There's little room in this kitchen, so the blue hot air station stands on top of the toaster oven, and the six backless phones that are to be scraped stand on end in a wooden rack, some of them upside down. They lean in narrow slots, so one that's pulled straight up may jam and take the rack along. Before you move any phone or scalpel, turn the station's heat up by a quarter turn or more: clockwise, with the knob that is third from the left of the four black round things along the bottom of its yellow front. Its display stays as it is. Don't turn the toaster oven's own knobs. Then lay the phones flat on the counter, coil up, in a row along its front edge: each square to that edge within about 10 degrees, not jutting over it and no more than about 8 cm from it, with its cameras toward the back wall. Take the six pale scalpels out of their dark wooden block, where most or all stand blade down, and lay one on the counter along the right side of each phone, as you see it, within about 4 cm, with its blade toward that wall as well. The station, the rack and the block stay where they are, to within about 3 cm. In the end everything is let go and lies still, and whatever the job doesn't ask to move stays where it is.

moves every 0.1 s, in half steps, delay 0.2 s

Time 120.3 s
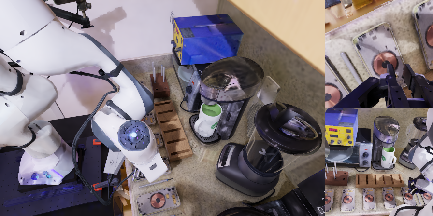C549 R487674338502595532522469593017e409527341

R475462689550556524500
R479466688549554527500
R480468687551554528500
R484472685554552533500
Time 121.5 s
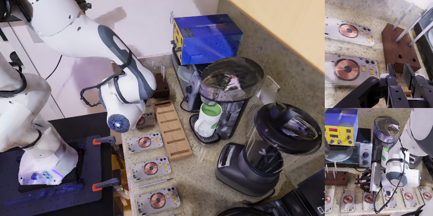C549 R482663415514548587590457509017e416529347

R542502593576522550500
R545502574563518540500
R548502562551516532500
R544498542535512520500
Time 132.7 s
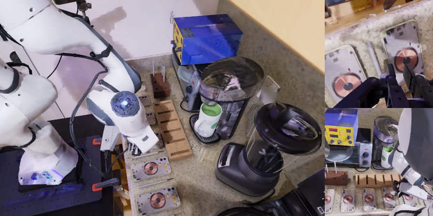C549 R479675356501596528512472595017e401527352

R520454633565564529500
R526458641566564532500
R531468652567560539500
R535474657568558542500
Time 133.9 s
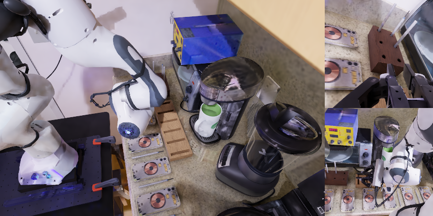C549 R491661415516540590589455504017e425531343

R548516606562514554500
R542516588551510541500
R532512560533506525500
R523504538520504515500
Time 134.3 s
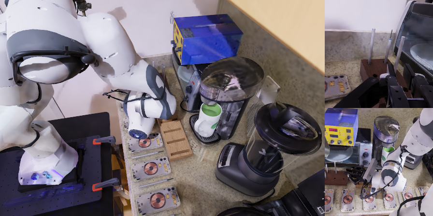C549 R496661434518512598598486483017e448545336

R516496521512502508500
R509490511507502506500
R506486508506500504500
R503488507
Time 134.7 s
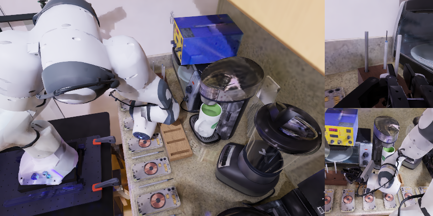C549 R500665441520502598598498480017e458555334

R501490506
R500496504
hold
hold
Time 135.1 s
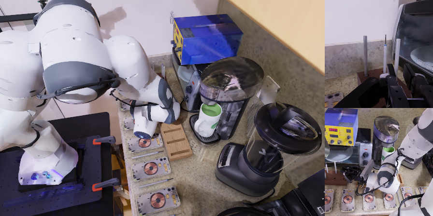C549 R500663442520500598598500480017e458555334

R502500495
R502502495
R500500496
hold
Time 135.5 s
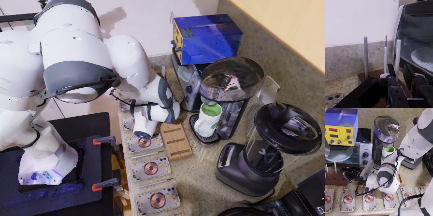C549 R500663442520500598598500480017e458555335

hold
hold
R507500521499500498514
R517500540499500498514
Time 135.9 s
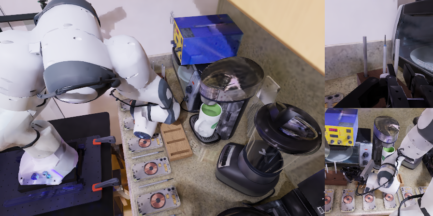C549 R500663442520500598598500480017e458555335

R523500553499500498512
R523504558
R518512551
R516516543
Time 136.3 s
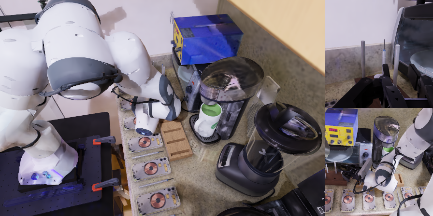C549 R502661446520499598598499480031e458555337

R513518531
R511518521
R508518514
R507516510
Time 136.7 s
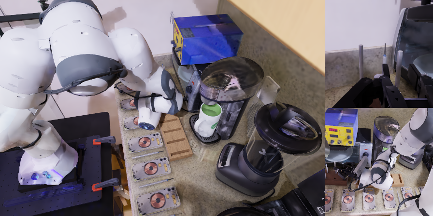C549 R504661452519499598598498481031e459556341

R506516508
R503514507
R503514507
R502510506
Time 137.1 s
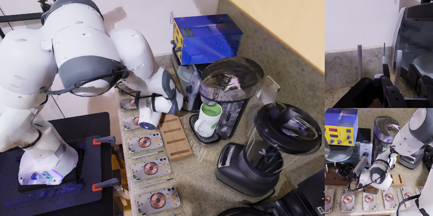C549 R504661452519499598598499481031e460557341

R503506503
R504504498
R505502496
R502500495
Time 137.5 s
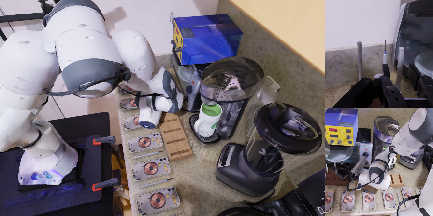C549 R504663454520500598598500480031e461558341

hold
hold
R496498502
R496500500
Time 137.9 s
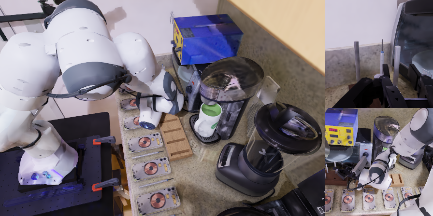C549 R505663453521500598598500479031e461559340

R496500500
R496500500
hold
R496500500498500501469
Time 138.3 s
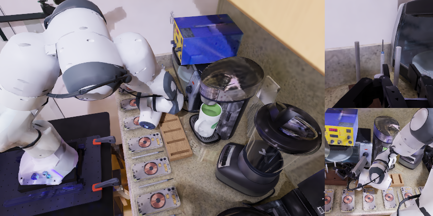C549 R505663453520500598598499480031e461559340

R496500500498500501469
R496500500500500500472
R497498499500500500481
R499496498500500500490
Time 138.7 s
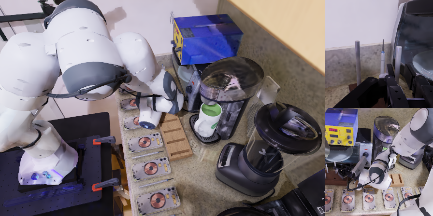C549 R505663453520500598598499480015e461559340

R499496498500500500492
R499490498500500500492
R497482497500500500492
R497470497
R498460494
R497446493
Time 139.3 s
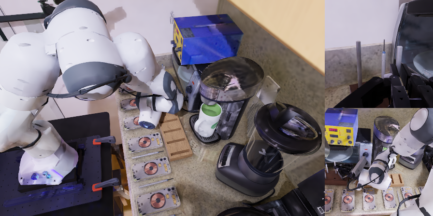C549 R504663454520500598598499480008e461559340

R496438491
R498432490
R498428490
R495440478481500497492
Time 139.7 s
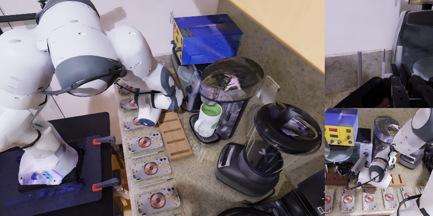C549 R504658454520499598598497480008e458555340

R491452465464498487492
R487464449446494475492
R482470438434490468492
R474476429428484464492
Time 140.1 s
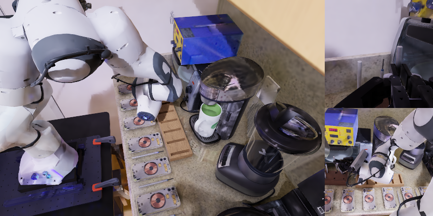C549 R504652453520505598598493481008e451548341

R467484423424478461492
R461492414426470460492
R460498408426466460492
R457506401429460461492
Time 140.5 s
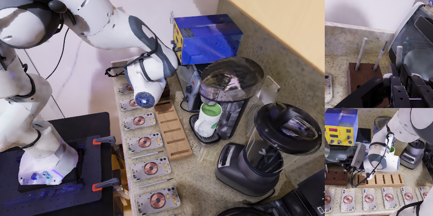C549 R502651443516538591594467498008e431534347

R456514397431456460492
R451520392433452461492
R447526388436448462492
R444532385437442466492
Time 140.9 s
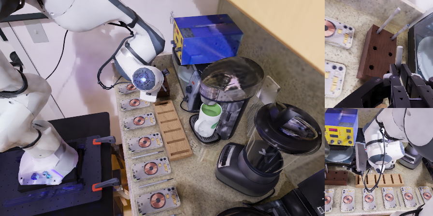C549 R496654429509566574582452533008e415529351

R442536381438438468492
R441540379439432470492
R442544377442428471492
R442548377444422472492
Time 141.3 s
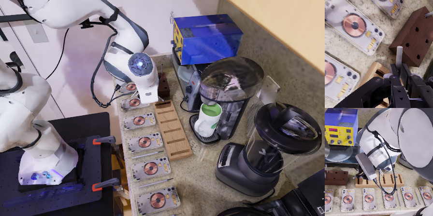C549 R487661413502586551557457570008e404527353

R444552376446418475492
R448556381447416479492
R453558385448412481492
R460566397457426486492
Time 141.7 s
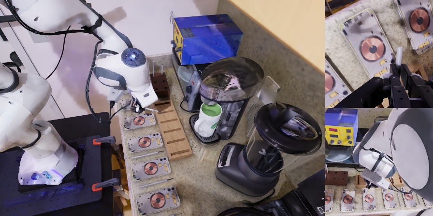C549 R479668397498596528524473593008e398527355

R467574408467440490492
R481568441481462495492
R493562473493480499492
R503548501502492499492
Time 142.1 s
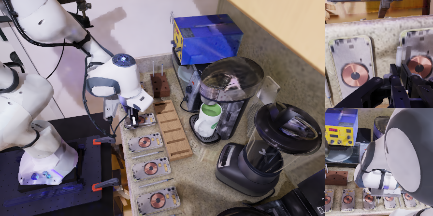C549 R470680379500600501481499598008e399528356

R505538517507500501492
R505524522507502501492
R505512522507504501492
R509504520506504499492
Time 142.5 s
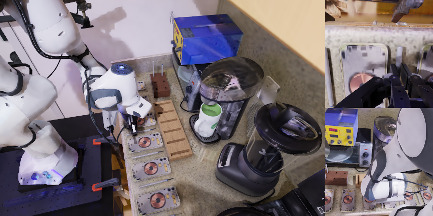C549 R469687375501600497474503596008e409528353

R512498517
R513498514
R513498514
R509498511
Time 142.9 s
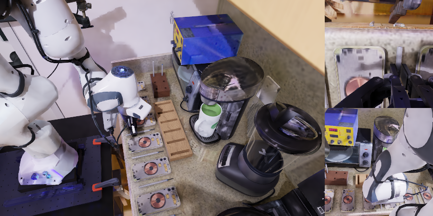C549 R468688376500600499474501597008e413528351

R506500508
R504500505
hold
hold
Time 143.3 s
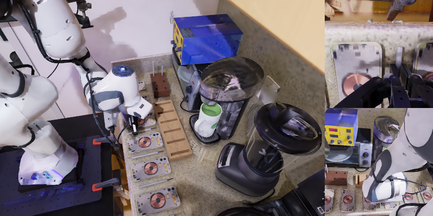C549 R470688377501600500475501597008e413529350

hold
hold
hold
R499500498498500501514
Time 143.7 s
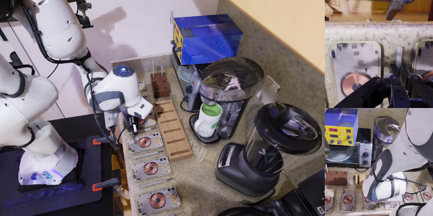C549 R470688377500600500476500597008e414529350

R499498498498500501509
R499498498500500500508
hold
R499492498
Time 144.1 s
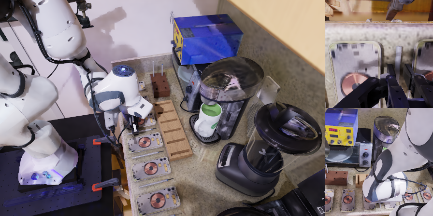C549 R470688377501600500475500597017e414529350

R499486498
R499474498
R500466496496494500500
R503444501506512499500
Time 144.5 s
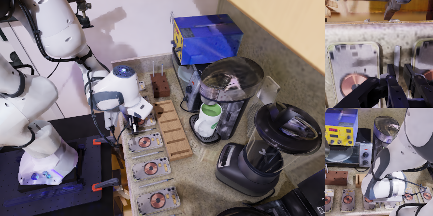C549 R470687378500600502477498597017e413528351

R505426507520530500500
R509418527534550503500
R513414545545560504500
R516422567551566508500
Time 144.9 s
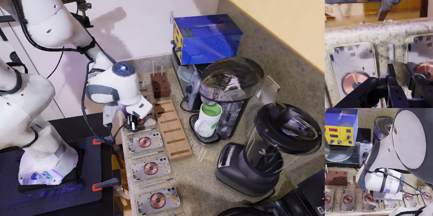C549 R470682379499600508489492599017e403528355

R515430581558568512500
R517442595560568518500
R519450605562568521500
R521458615562568528500
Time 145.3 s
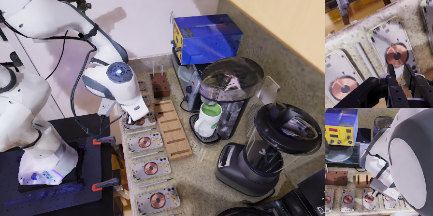C549 R472672388502595533525468591017e392527355

R524464620564566533500
R524474627565564539500
R528480630567562543500
R530488631568556547500
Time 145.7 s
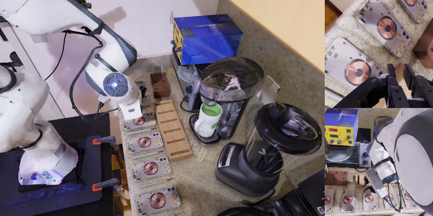C549 R475666402507583556554450567017e393527354

R532494630569552549500
R534498625571548552500
R537502621571544552500
R537508615574538555500
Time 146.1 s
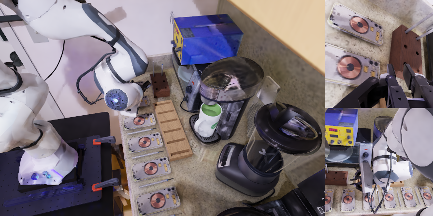C549 R478662421512561578580447529017e405527352

R538512608574534555500
R537516595574526555500
R539520586574522555500
R538522573561516546500
